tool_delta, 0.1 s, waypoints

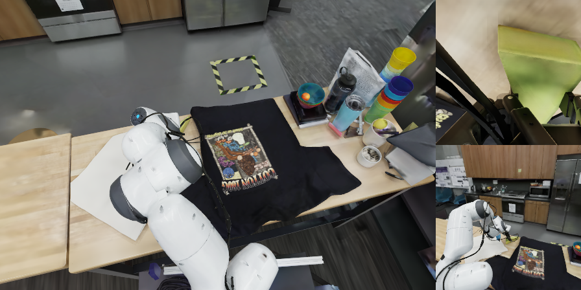R -193 1070 659, 24 90 37, -79 -4 61, 46. Camera 1092, 0 88 48, 100 0 0

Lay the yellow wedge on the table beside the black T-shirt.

R500497497500500500460
